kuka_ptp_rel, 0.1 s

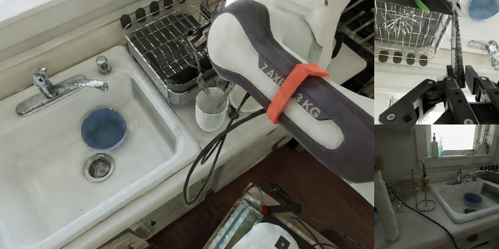R joints -3 -40 -41 -139 1 138 -42, 380 -340 350, 65 -2 -76, 4 100 0, 18. Camera 106 34 816, 28 -36 -89, -78 -63 0

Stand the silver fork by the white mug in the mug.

PTP_REL {A1 -0.03, A2 -0.14, A3 -0.16, A4 -0.45, A5 -0.05, A6 0.34, A7 -0.19}
GRIP(0.0)
